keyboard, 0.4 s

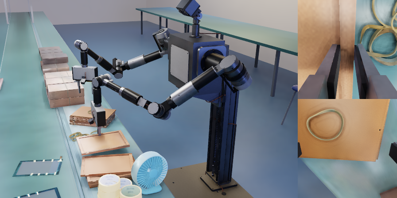R -398 693 2033, 0 100 0, -98 0 20, 82. L -268 799 1651, -1 100 6, -35 -6 93, 12. Base. Head 0 49. Camera 894, 0 34 94, 100 0 0

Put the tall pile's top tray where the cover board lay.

R> x1 L> a7 r5 w34 k1 q2 j1 x12 B 0 0 -0.2
